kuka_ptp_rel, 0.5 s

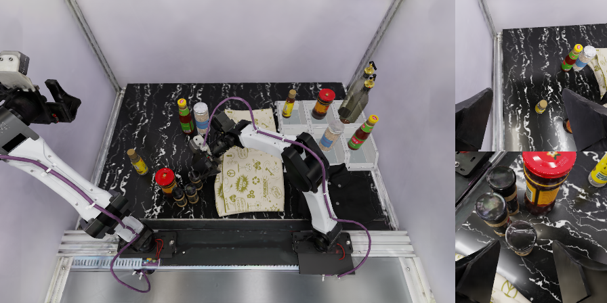R joints 46 122 93 -33 -62 -61, 235 131 117, -47 78 -41, 84 53 4, 66. L joints 55 82 127 -78 57 28, 249 439 475, 95 -9 -30, -9 -100 1, 86. Camera -189 13 951, 51 1 -86, 0 -100 -1

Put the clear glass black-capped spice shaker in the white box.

R: PTP_REL {A1 1.53, A2 0.63, A3 -0.05, A4 -0.20, A5 0.79, A6 2.06}
R: GRIP(58.6)
